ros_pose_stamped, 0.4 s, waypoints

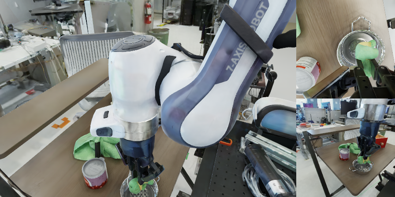R 455 171 81, 0 0 -100, -97 26 0, 18. Camera 290 433 528, 39 -73 -56, -88 -47 0
pose: {position: {x: 0.4552, y: 0.1713, z: 0.0811}, orientation: {x: 0.608, y: -0.794, z: -0.001, w: 0.001}}
gripper: {position: 0.0176}

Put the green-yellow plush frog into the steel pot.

pose: {position: {x: 0.4564, y: 0.1736, z: 0.0365}, orientation: {x: 0.609, y: -0.793, z: -0.001, w: -0.001}}
gripper: {position: 0.0000}
